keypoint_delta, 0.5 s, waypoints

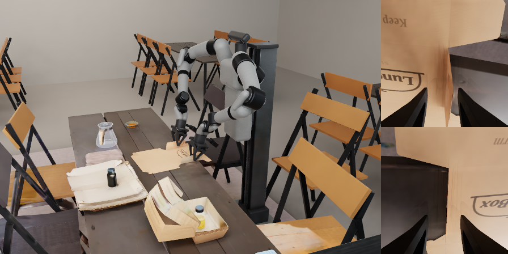R -74 794 1914, -19 95 -23, 44 -13 -89, 35. L 17 796 1734, -30 95 0, 43 14 -89, 34. Camera 821, 0 34 94, 100 0 0

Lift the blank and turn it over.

R500500501503500493499500501 L499500499500499502504501494
